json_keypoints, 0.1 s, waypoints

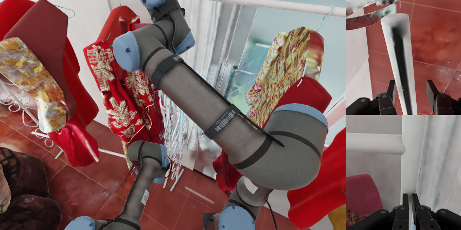R 655 -70 1760, 89 -17 -42, -19 -98 0, 7. L 582 82 562, 34 30 -89, -89 40 -21, 44. Camera -79 -40 1960, 68 -4 -74, -5 -100 1
{"right": {"points": [548.2, -49.6, 1810.9, 657.5, -56.9, 1760.0, 652.5, -83.3, 1760.1]}, "left": {"points": [540.7, 45.6, 669.0, 553.7, 94.9, 555.8, 610.4, 69.3, 569.0]}}

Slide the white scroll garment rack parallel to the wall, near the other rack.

{"right": {"points": [545.6, -48.9, 1811.1, 654.9, -56.2, 1760.4, 649.9, -82.5, 1760.4]}, "left": {"points": [534.6, 48.1, 666.4, 546.1, 97.9, 553.4, 602.8, 72.3, 565.6]}}
